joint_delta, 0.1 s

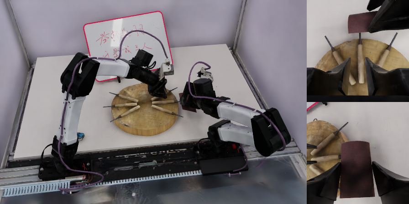R joints 25 36 10 -2 17 31, 242 -228 90, 89 9 -45, -8 -94 -34, 66. L joints -48 115 82 -12 35 33, 279 -127 108, -3 -82 -57, -100 7 -5, 27. Camera -739 62 1041, 72 -10 -69, -13 -99 0

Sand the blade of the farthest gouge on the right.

R489495533463466476480 L493490493499436439501
